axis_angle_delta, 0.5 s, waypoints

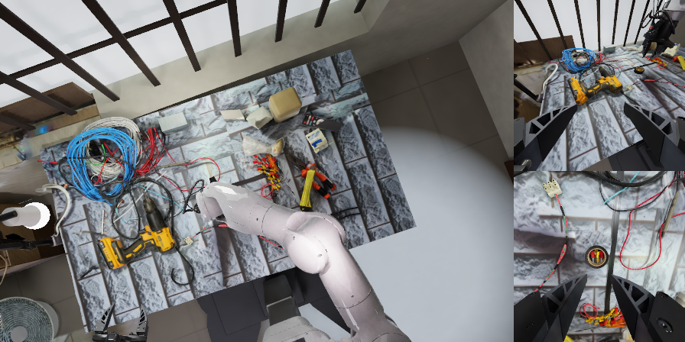R 462 43 94, 5 2 -100, 100 0 5, 39. L 252 419 189, 74 -29 -61, -38 -92 -2, 90. Camera 401 -48 1464, 8 -3 -100, -35 -94 0

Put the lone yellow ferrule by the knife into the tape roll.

right position: 0.0 -0.1 0.5; rotation: 0.99 0.04 -0.11 0.6; gripper: 4.0
